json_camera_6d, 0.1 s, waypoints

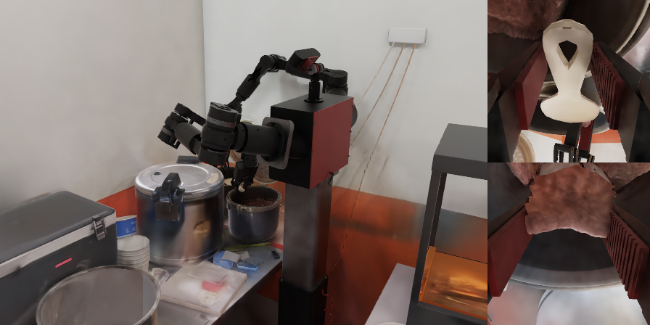R -132 86 2254, -12 96 24, 73 25 -64, 48. L -18 126 2030, -15 55 82, -93 20 -31, 33. Camera 1045, 0 -94 -34
{"right": {"position": [-0.132, 0.086, 2.254], "rotation": [0.671, -0.097, 0.735, 0.731, 0.247, -0.636], "gripper": 0.048}, "left": {"position": [-0.018, 0.126, 2.030], "rotation": [0.332, 0.811, -0.481, -0.930, 0.199, -0.308], "gripper": 0.033}}

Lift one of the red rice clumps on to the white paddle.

{"right": {"position": [-0.127, 0.064, 2.240], "rotation": [0.648, -0.120, 0.752, 0.755, 0.229, -0.615], "gripper": 0.046}, "left": {"position": [-0.020, 0.123, 2.032], "rotation": [0.345, 0.808, -0.477, -0.926, 0.210, -0.313], "gripper": 0.000}}
